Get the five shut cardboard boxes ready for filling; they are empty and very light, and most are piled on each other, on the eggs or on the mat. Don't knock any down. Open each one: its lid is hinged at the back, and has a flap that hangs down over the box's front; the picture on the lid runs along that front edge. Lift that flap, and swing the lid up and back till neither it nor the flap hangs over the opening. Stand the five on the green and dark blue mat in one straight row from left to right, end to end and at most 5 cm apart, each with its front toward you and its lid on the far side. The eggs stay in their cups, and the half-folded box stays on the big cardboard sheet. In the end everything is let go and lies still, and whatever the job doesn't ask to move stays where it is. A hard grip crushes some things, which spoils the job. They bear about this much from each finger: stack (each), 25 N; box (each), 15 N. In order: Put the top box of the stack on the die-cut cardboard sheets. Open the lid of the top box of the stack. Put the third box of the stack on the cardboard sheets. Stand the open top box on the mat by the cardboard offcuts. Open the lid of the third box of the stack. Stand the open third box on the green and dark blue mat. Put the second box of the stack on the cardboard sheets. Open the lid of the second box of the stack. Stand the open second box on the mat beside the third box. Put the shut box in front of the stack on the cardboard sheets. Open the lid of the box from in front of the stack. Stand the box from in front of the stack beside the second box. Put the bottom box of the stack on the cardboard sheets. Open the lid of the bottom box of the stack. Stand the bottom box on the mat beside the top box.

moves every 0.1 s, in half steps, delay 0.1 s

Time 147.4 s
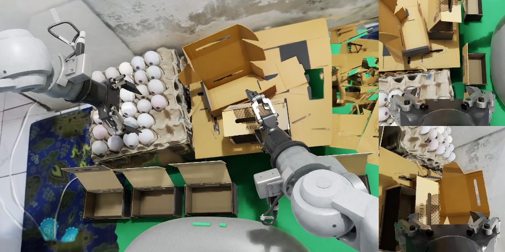C563 R479672325460550577498416554096e579604219 L417665326527596503504503400096e349525284

R502440538486500499500
R498452559484500500500
R499468552492502501500
R499480554488500501500
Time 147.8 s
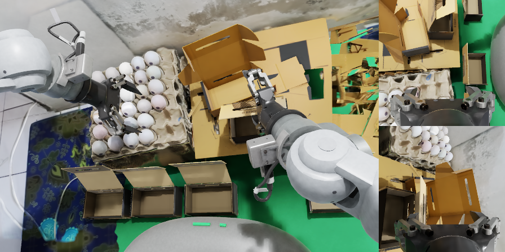C563 R479662332460559571498423563096e579603224 L417665326527596504504503400096e349525284

R500494562478500500500
R502480578484502500500e470530563
R497496573482502500500e462534566
R495506575478502500500
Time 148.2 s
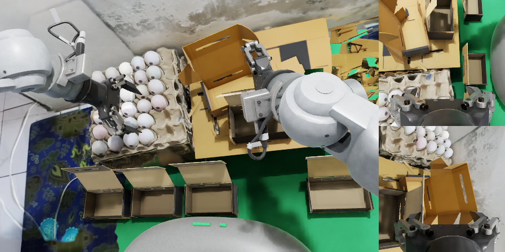C563 R479661343461569561497433574096e574606235 L417665326527596504504503400096e349525284

R497506573478500500500
R499506548488500501500
R501472490
R500438442
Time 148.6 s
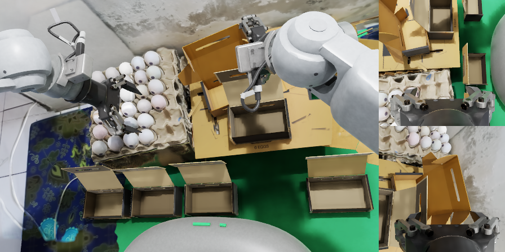C563 R478661353461575553498442581096e569608246 L417665326527596504504503400096e349525284

R500444462e516490478
R503478490e501504492
hold
hold
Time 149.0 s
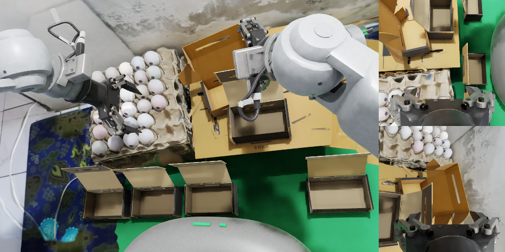C563 R479654347461575553498442581096e571606243 L417665326527596504504503400096e349525284

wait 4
R502508482493486495495
R504516461489470489495
R516520460488466485494
R518524458488468485494
